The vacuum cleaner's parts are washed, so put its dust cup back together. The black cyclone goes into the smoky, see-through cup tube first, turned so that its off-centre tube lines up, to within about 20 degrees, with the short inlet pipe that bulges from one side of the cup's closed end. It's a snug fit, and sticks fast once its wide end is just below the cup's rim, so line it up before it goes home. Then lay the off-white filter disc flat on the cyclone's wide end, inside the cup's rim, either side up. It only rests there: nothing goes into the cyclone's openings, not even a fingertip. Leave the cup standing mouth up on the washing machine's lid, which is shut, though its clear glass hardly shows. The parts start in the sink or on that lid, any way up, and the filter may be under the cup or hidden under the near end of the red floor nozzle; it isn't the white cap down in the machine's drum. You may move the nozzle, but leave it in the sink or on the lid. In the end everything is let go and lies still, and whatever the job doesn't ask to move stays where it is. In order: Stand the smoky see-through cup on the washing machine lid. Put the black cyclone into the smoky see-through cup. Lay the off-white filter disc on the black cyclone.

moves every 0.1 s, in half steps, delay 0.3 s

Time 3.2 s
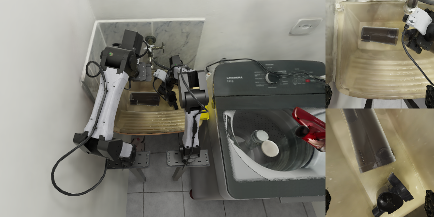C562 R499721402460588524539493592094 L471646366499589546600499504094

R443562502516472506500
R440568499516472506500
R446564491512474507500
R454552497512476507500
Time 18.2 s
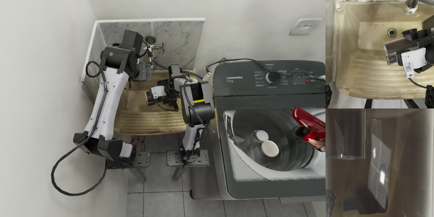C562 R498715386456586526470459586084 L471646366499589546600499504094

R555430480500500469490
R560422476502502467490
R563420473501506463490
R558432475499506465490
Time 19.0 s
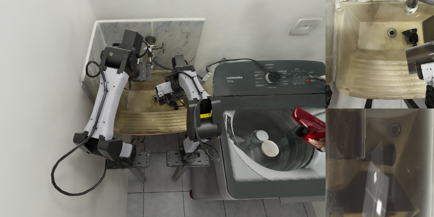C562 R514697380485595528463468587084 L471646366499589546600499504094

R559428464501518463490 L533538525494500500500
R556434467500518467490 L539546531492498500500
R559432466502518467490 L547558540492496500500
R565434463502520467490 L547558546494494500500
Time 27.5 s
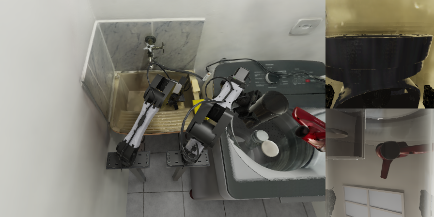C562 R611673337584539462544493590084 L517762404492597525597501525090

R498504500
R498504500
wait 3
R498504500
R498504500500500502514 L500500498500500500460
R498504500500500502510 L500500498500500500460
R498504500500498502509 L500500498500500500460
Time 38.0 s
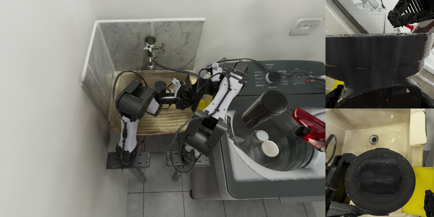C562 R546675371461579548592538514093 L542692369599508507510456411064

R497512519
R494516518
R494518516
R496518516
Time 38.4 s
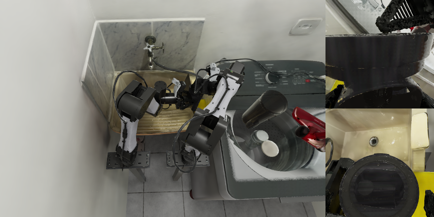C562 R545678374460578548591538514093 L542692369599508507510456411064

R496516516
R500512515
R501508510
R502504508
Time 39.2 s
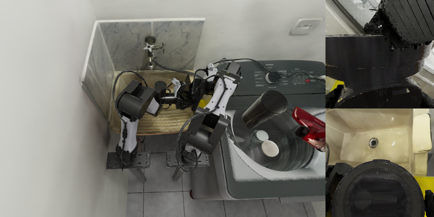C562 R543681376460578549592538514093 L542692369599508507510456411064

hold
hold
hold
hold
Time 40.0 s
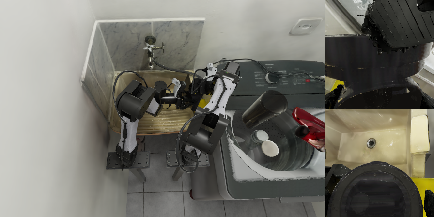C562 R543682377462579549592536514090 L542692369599508507510456411064

R500500500500500500476
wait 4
L500500500500500500527
L500500500500500500527
L500500500500500500522
hold
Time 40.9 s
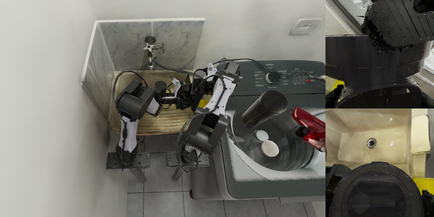C562 R543682377462579549592536514087 L542692369599508507510456411066

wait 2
R512484507
R525470516
R542446526
R552426534
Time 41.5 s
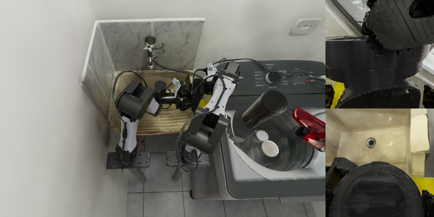C562 R543682377462579549592536514087 L542692369599508507510457410089

R538436521
R509438520507500494490
R485434522508504492490
R486436524510506491490
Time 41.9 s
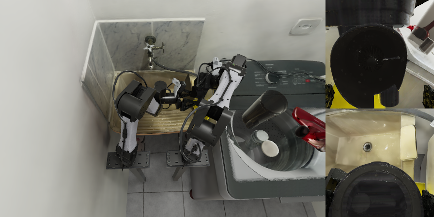C562 R550677383464579549593535512087 L542692369599508507510457410089

R493418506511514487490
R508406482514524484490
R512396468516528481490
R518392448516528481490
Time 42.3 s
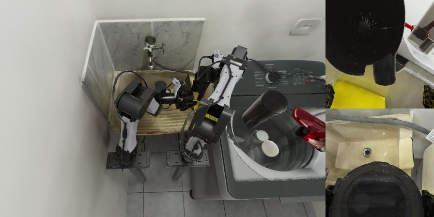C562 R549671386466579551594532512087 L542692369599508507510457410089

R525400438514528482490
R535414427508530483490
R531438443505524486490
R534440438505524486490
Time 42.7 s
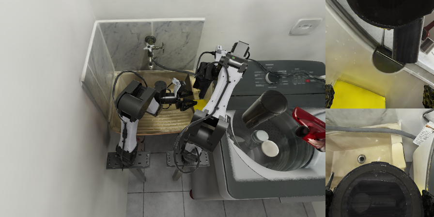C562 R550660383478578558597525503087 L542692369599508507510457410089

R534440431507526486490
R541430419508530483490
R529436437508522483490
R527436435508522483490
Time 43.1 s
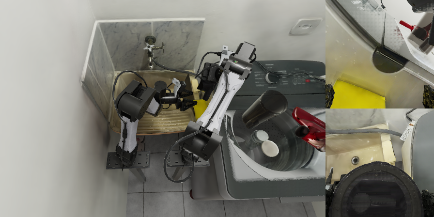C562 R554654376487579560598521494087 L542692369599508507510457410089

R529442429506524484490
R538440416506530482490
R537432410507532478490
R532432409506530476490
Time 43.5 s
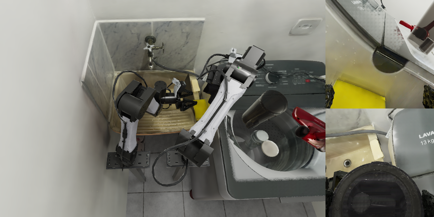C562 R560648366499578563597517480087 L542692369599508507510457410089

R528440416504526476490
R528446416504528474490
R528448414502530475490
R522452426502524475490
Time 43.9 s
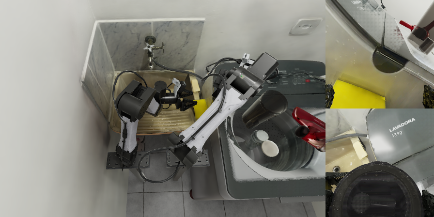C562 R567641354515576563592513462087 L542692369599508507510457410089

R522446424503526472490
R524446424503530470490
R515452438502524475490
R513450445502522475490
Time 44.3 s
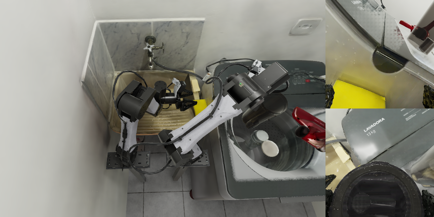C562 R573636342531575559584507446087 L542692369599508507510457410089

R516450448502522475490
R519452446502524475490
R507456463500514477490
R506458474502510477490
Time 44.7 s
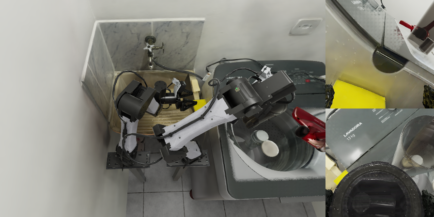C562 R578632333545572553575503433087 L542692369599508507510457410089

R507456480502508477490
R511458477504510476490
R512456482504508476490
R511454487504506476490
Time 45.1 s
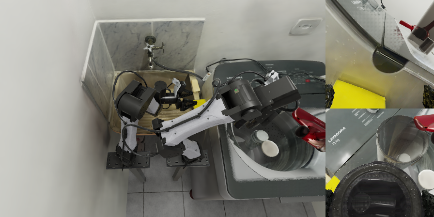C562 R582630327553570548567501426087 L542692369599508507510457410089

R512452489504504474490
R514450488504506474490
R515450488506506474490
R513450493504504474490
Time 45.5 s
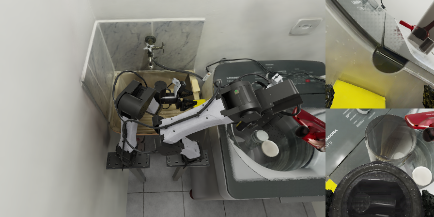C562 R583630325556570545562501422087 L542692369599508507510457410089

R509452496504502476490
R504454499502500477490
R504456499502500477490
R504456499503500479490
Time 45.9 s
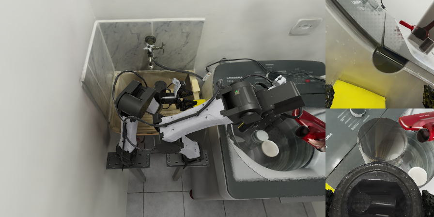C562 R585629323559568543559500419087 L542692369599508507510457410089

R504456499503500479490
R502462500503500481490
R500474498502500485490
R500486498500498492490
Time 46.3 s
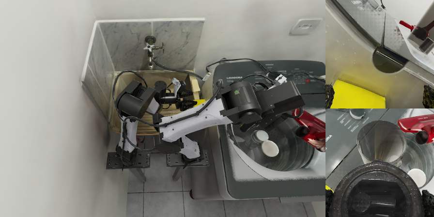C562 R585628323560567543559499419087 L542692369599508507510457410089

R500496500
hold
R502504501
R502504501
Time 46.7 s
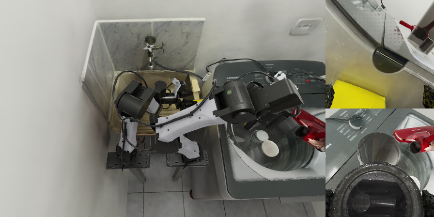C562 R585623323566561544559496419087 L542692369599508507510457410089

R502504501
hold
R510470508505494497490
R520436515511488493490
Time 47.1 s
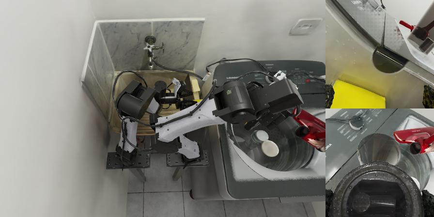C562 R585623323566561544559495419087 L542692369599508507510457410089

R540430527513484493490
R553452536514480498490
R551480537512480505490
R556488539514480505490
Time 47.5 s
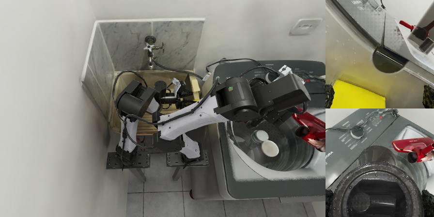C562 R588614324569555548561493421087 L542692369599508507510457410089

R563492544515478502490
R557494543515478500490
R554496542515478500490
R543500540514478498490
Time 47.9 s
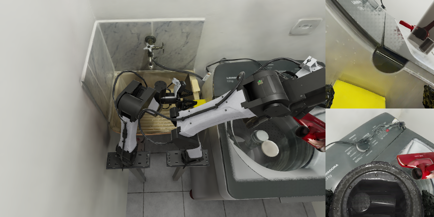C562 R599611329563553557568498426087 L542692369599508507510457410089

R533502539514478497490
R522508531509482496490
R519522524508488498490
R515538517505492503490
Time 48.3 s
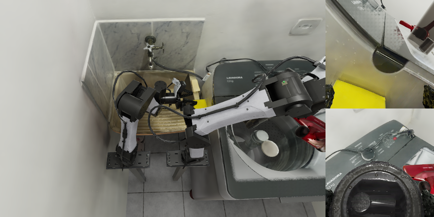C562 R608611333558549565574503433087 L542692369599508507510457410089

R509540510
R496536509501498498490
R488534509
R486538510503498495490
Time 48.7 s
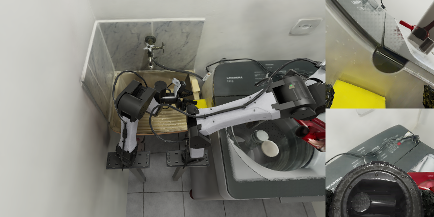C562 R612615336554547569577505436087 L542692369599508507510457410089

R493542506
R500556506
R500562508
R496546507
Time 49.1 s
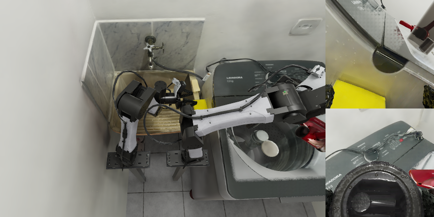C562 R611621337554546570578504437087 L542692369599508507510457410089

R492560508501502510490
R492572510501502518490
R490582509500502523490
R487588505499502529490
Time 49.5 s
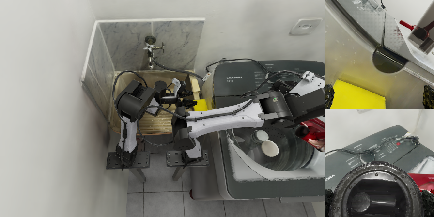C562 R612625337558541571578497438087 L542692369599508507510457410089

R486586503498502533490
R485590504499502537490
R481596505498502542490
R479600505499502544490
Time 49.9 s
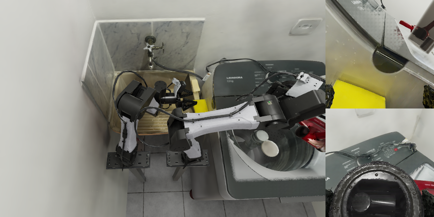C562 R612625338560536571578492438087 L542692369599508507510457410089

R480584503499502535490
R486560502500504525490
R486550502499504521490
R488540501501504518490
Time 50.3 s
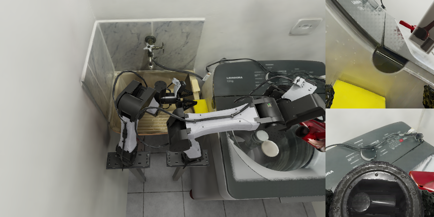C562 R612632338557541572579497439087 L542692369599508507510457410089

R488530501500504515490
R488528501500504515490
R488528501500504515490
R490528501500504515490
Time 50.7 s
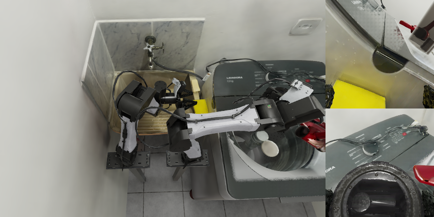C562 R611637339554544572579501439087 L542692369599508507510457410089

R489528499500504515490
R489524499499504513490
R491516498500504508490
R493506498
R496502499
hold
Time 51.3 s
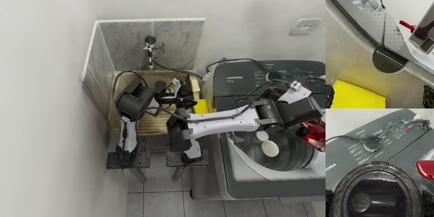C562 R610640339553546571579505438087 L542692369599508507510457410089

hold
hold
R500498502500498500514
R500498502500498500508
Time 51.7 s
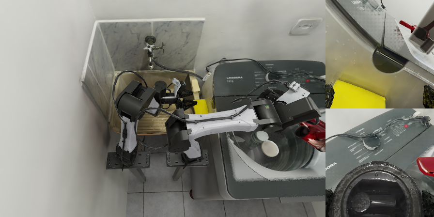C562 R610640338553547570578506437087 L542692369599508507510457410089

R500498502500498500506
hold
hold
hold
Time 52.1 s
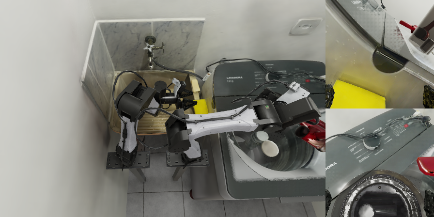C562 R610640338553547570578506437093 L542692369599508507510457410089

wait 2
R500488500
R500476498
R501460496
R503454495
R502456491497500505500
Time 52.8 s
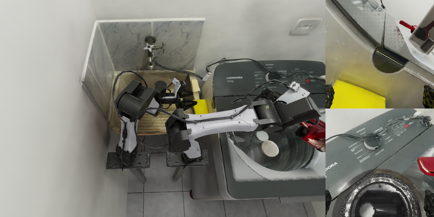C562 R609640339553547570578506437093 L542692369599508507510457410089

R499460488496500507500
R492478477487500514500
R486496470482500517500
R482512470480500520500
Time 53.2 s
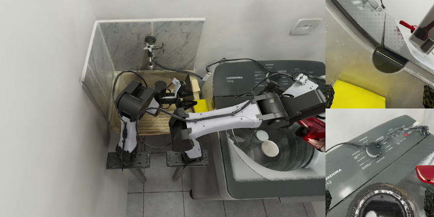C562 R609630339553546571579505438093 L542692369599508507510457410089

R485524475484500519500
R488528476484502517500
R492524475483502515500
R495516472481504513500
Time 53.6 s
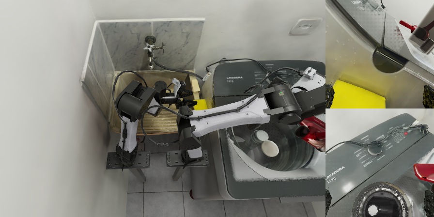C562 R607624337550551570579505439093 L542692369599508507510457410089

R494514470481504513500
R494518469481504515500
R495522472485504512500
R498524478488504511500
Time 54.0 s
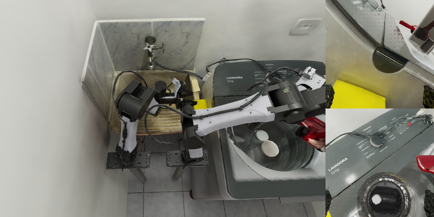C562 R605625335547557567580506440093 L542692369599508507510457410089

R502522483490504509500
R506518484491504506500
R509514485493504504500
R509514485492504502500
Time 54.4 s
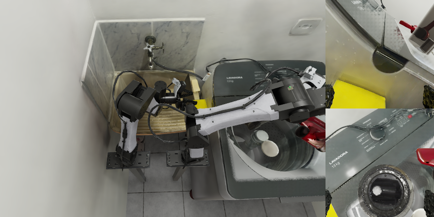C562 R603625333544562565580507440093 L542692369599508507510457410089

R507512488494504501500
R506508492
R503504497
R502504500
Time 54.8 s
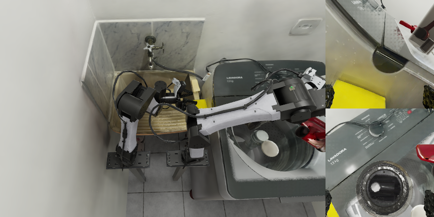C562 R604626332544564563579506439093 L542692369599508507510457410089

hold
hold
hold
R511506472500504500500
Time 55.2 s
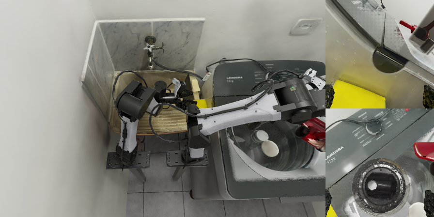C562 R604627331544565562578505438093 L542692369599508507510457410089

R523512445498508499500
R524514442497506497500
R521518445497502497500
R518520448499498496500
R520524441500500498500
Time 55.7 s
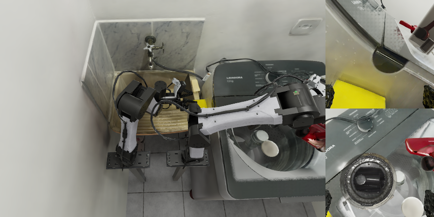C562 R607628325548566557574504433093 L542692369599508507510457410089

R523540445500498502500
R522552449501496504500
R523556453501494504500
R523564461499492502500
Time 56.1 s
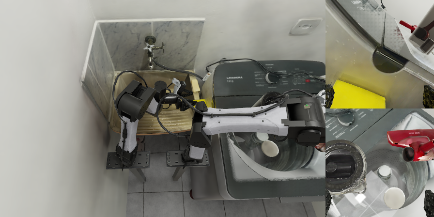C562 R612631313553567552570499429093 L542692369599508507510457410089

R526570471499490502500
R528574478499490502500
R531576486498490500500
R533580492498488500500
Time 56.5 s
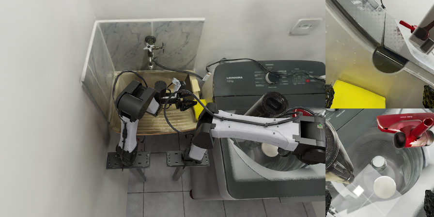C562 R615641303550571550570501428093 L542692369599508507510457410089

R530582494496488501500
R529586501494488501500
R526588506495488503500
R525584508495490503500
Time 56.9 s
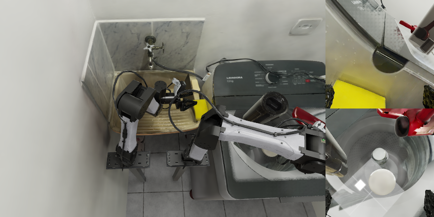C562 R617652301545573551572503431093 L542692369599508507510457410089

R521562511496490501500
R518552512496492499500
R516546513496492499500
R512546515496492501500
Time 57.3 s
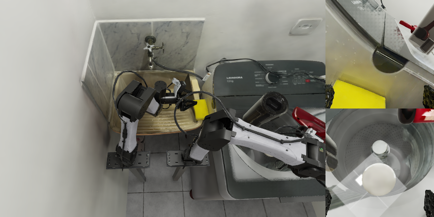C562 R620666300540576551575506434093 L542692369599508507510457410089

R510544514499492502500
R509540512499494502500
R507534513499494502500
R505532513500494502500
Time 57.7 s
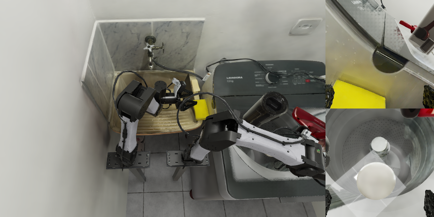C562 R622673301538578550577505436093 L542692369599508507510457410089

R503530514501494504500
R502532514501496504500
R502530514501496504500
R500524515
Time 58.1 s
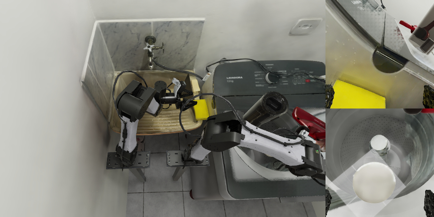C562 R623677302536578550578504437093 L542692369599508507510457410089

R501518510
R501514510
R499516511
R499516511
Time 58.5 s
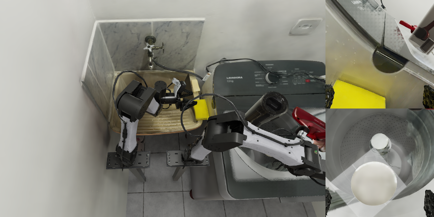C562 R623679302535579550578504438093 L542692369599508507510457410089

R499516511
R498512509
R500506506
hold
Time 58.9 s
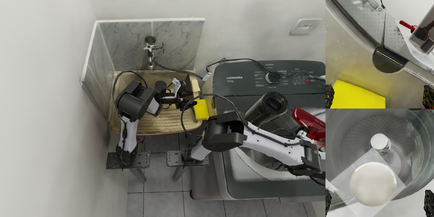C562 R623679302536579550578504438093 L542692369599508507510457410089

hold
hold
hold
R500518508
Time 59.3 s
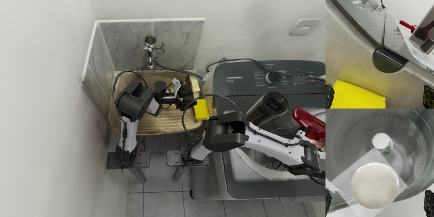C562 R623681303534579551579505439093 L542692369599508507510457410089

R500538515
R500550516
R505542513
R514524505499502494500
R515516502499502494500
R515514502499504494500
